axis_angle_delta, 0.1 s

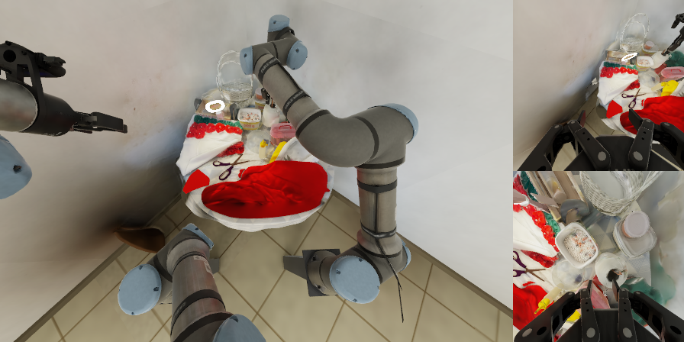R 783 -116 198, 0 0 -100, 75 -67 0, 44. L 380 365 430, 50 -1 -86, -1 -100 0, 87. Camera 78 -5 762, 46 -4 -89, -3 -100 3

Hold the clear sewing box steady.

right position: -0.3 -0.1 -0.1; rotation: 0.00 0.00 -1.00 1.1; gripper: 4.4
